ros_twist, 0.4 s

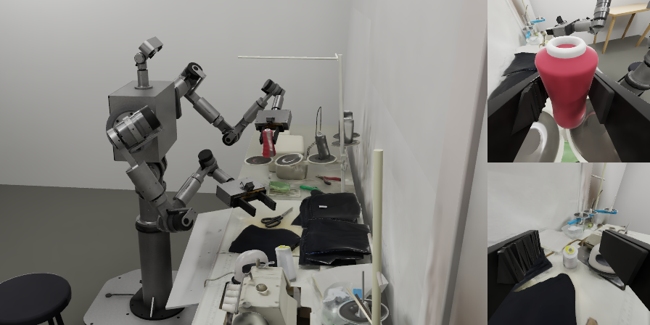R 416 -353 186, 67 -73 -14, -73 -68 3, 72. L 402 155 256, -13 -88 -46, -98 20 -10, 45. Camera 512 -1836 884, -10 93 -34, 99 10 0

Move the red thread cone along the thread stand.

right_twist: {linear: {x: 0.000, y: 0.000, z: 0.000}, angular: {x: 0.00, y: 0.00, z: 0.00}}
right_gripper: {position: 0.072}
left_twist: {linear: {x: 0.145, y: 0.057, z: 0.014}, angular: {x: 0.00, y: 0.00, z: 0.33}}
left_gripper: {position: 0.000}
